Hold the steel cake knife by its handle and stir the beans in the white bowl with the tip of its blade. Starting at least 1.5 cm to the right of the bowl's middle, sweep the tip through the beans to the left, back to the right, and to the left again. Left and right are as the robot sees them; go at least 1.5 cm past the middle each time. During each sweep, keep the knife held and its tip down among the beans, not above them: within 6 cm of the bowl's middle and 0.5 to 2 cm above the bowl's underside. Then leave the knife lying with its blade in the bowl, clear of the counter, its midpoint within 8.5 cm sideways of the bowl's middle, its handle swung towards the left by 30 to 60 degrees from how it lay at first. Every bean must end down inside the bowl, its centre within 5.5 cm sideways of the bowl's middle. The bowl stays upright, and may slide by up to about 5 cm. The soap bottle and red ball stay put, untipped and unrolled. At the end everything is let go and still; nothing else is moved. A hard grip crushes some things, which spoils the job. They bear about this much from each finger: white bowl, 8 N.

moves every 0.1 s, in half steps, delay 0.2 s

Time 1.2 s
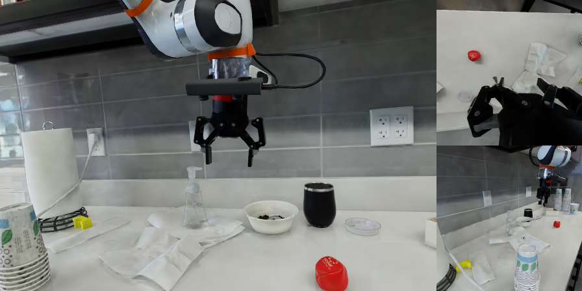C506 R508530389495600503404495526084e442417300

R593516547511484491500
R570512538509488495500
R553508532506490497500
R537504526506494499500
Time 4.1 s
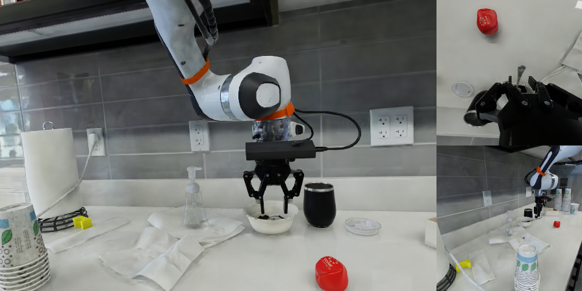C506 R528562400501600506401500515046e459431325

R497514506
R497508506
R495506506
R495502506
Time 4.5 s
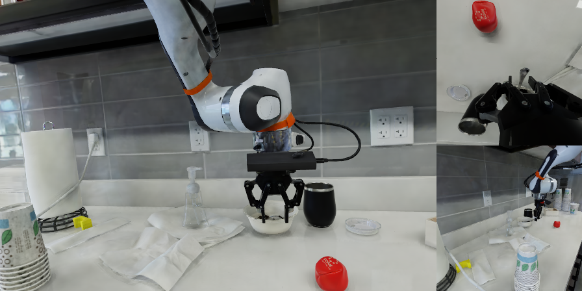C506 R529566401501600505401500515046e460433328

R496502504
R496500504
R496500504
R496500504
hold
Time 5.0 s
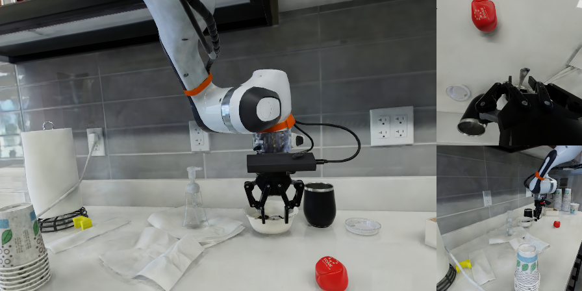C506 R529566401501600506401500514046e461433328

hold
hold
hold
hold
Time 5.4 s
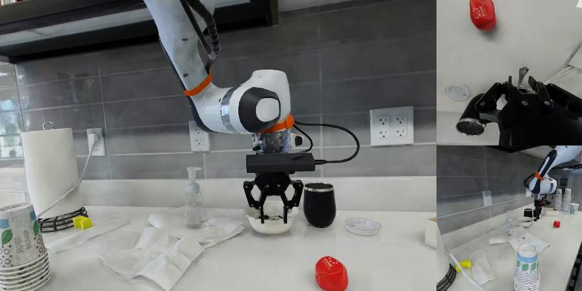C506 R528566401501600506401500514046e461433328

R500500500500500500460
R500500500500500500460
R500500500500500500460
R500500500500500500466
R500500500500500500475
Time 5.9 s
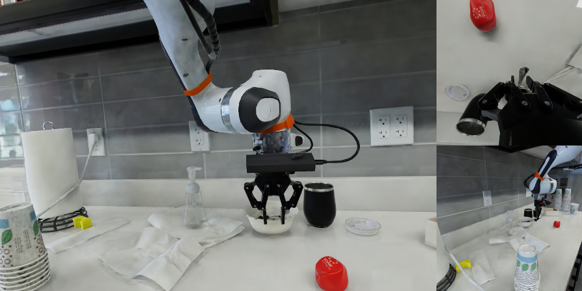C506 R528566401501600506401500514025e461433328

R500500500500500500484
R500500500500500500487
R500500500500500500487
R500500500500500500487
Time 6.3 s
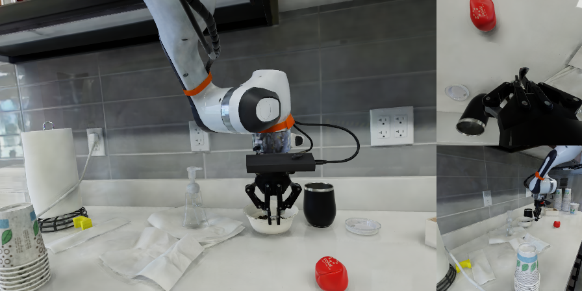C506 R528566401501600506401500514012e460433328

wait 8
R498476500490500501490
R496454500480500502490
R494436499470502503490
R492426497462504502490
R487424492455508503490
R483426488449514502490
R481432488447520504490
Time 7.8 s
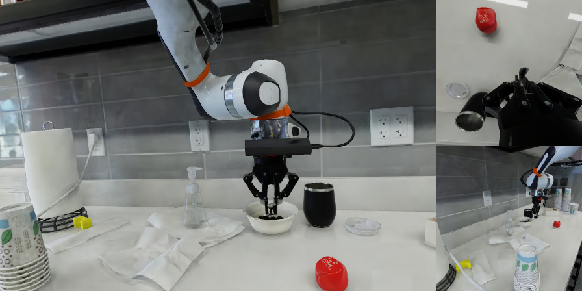C506 R526558403497600493401498513012e459433329

R483440492445524504490
R488450497445526502490
R494458501447528502490
R502470504456530499490
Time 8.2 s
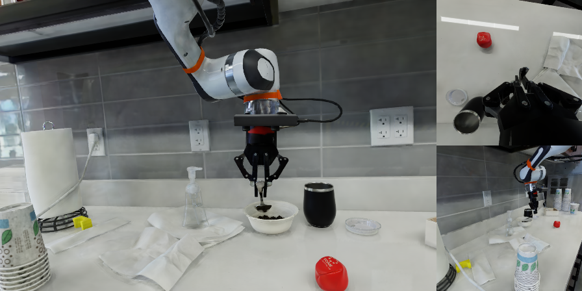C506 R520547402489595472403495522012e459436334

R509478507464530498490
R517490510472530497490
R521498510478532497490
R521502512482532498490
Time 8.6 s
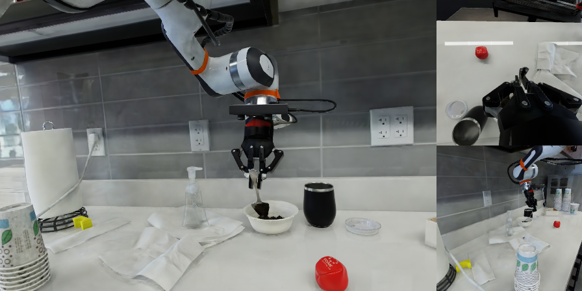C506 R518544403482589459406496534012e462444341

R523506509486532496490
R520502504488526497490
R516500504490526497490
R514498504490528497490
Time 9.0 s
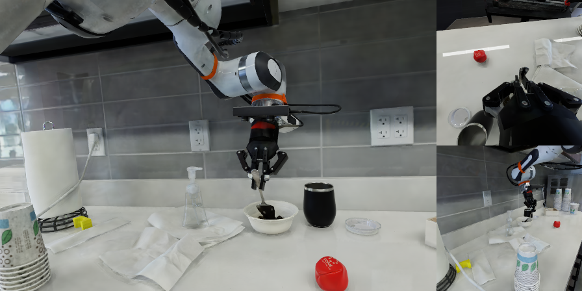C506 R521546405476588458411497545012e465451345

R514496504490528497490
R516498502491526495490
R514498500491522495490
R512498497491518495490
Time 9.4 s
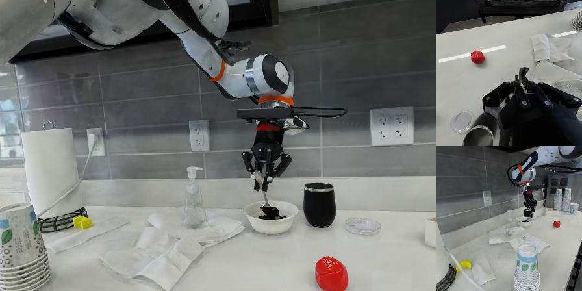C506 R522547407472587460415497553012e468455346

R509494495490514497490
R507494493490512497490
R505492493490510497490
R503492490490508497490
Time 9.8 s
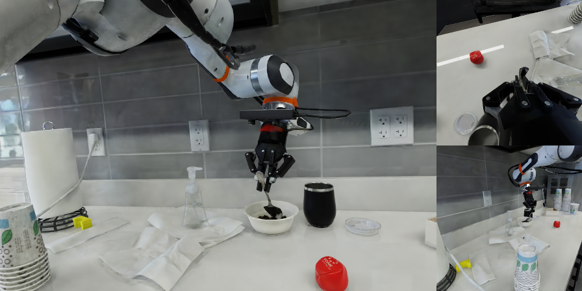C506 R523548408470587462418497557012e469457346

R501492490490508497490
R499492490490508497490
R501492492492506497490
R501496494494504497490
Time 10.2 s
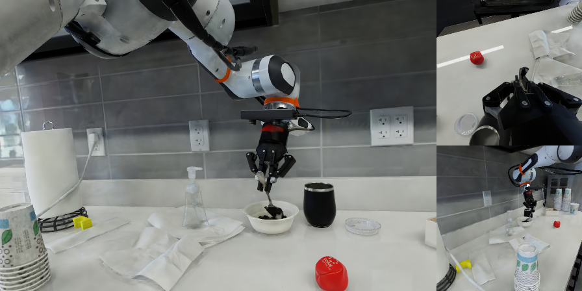C506 R524547407469587461419498558012e470458347

R500498496
hold
hold
hold
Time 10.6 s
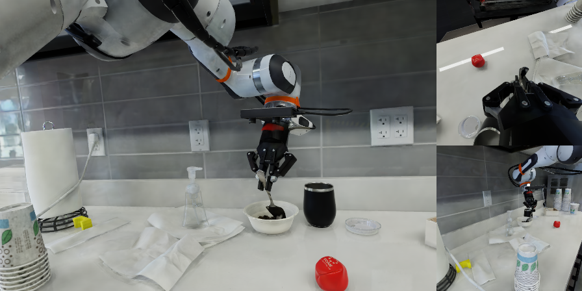C506 R524547407469586460420500560012e470458347

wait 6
R498500500500496498490
R494500501500492498490
R485500504500482498490
R477502505500472500490
R471502509500462500490
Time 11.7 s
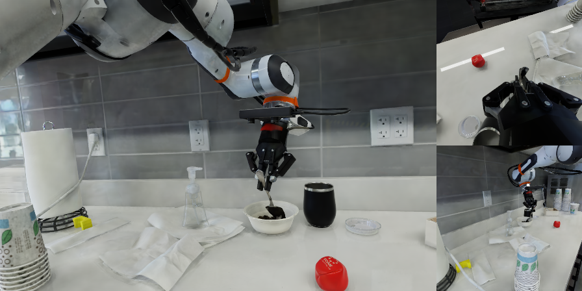C506 R523547407471586458419501559012e469458348

R465502510502458500490
R465502510502458500490
R467500510504458500490
R475498507504466502490
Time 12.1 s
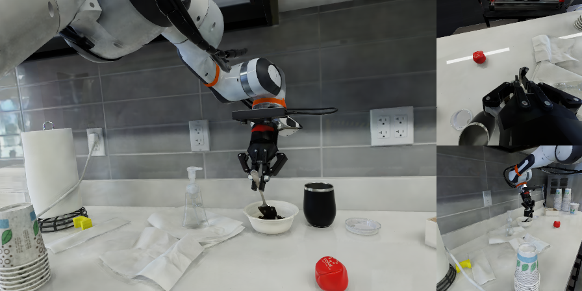C506 R519547409479585452410502544012e465458349

R481496504506472503490
R492496497506486503490
R501498492506496503490
R511498489506508503490
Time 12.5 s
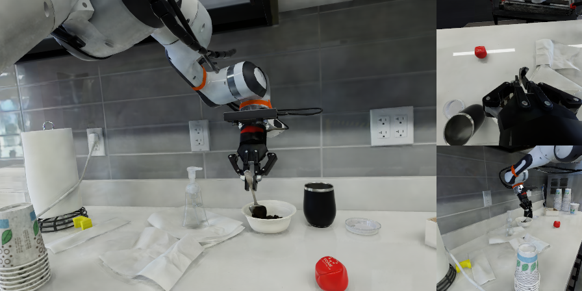C506 R516547411485585449405503532012e463457350

R518498486506518501490
R524498485506530501490
R526498487508538503490
R525498491508540503490
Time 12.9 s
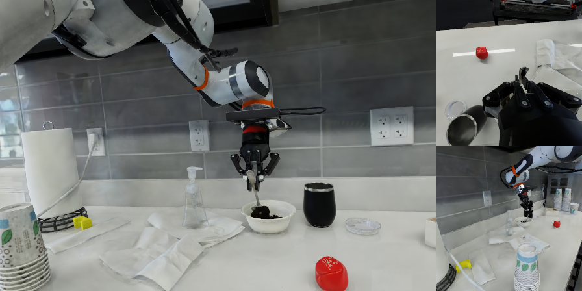C506 R519547409483585450407503538012e464457350

R525496495506540503490
R518496500504532502490
R511498505504526502490
R501502512504512502490
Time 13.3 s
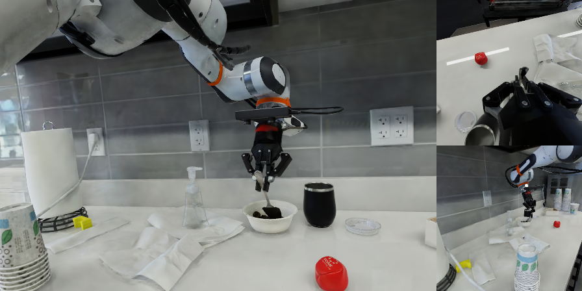C506 R523547406474586456416502554012e468457348

R492504515504502502490
R480504518502490502490
R473504521502480502490
R467502522502470502490
